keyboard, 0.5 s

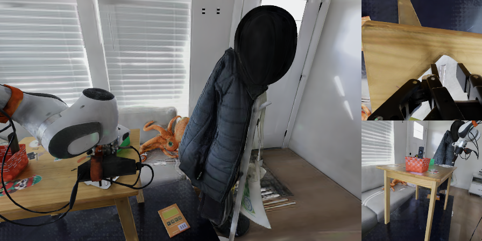R -256 436 477, -19 96 21, -92 -11 -37, 30. Camera 463, 0 39 92, 100 -1 0

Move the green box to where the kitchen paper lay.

> a22 r37 w48 k2 q13 l4
